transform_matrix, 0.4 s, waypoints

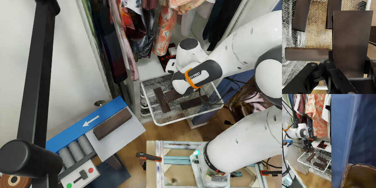R 107 -325 92, -14 5 -99, -40 91 11, 46. Camera 322 146 968, 1 -45 -89, -100 -2 0
matrix: -0.906 -0.400 -0.137 0.107 -0.410 0.910 0.054 -0.325 0.104 0.105 -0.989 0.092; gripper: 0.046

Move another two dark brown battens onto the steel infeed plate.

matrix: -0.877 -0.475 -0.076 0.248 -0.478 0.878 0.032 -0.287 0.051 0.065 -0.997 0.182; gripper: 0.006
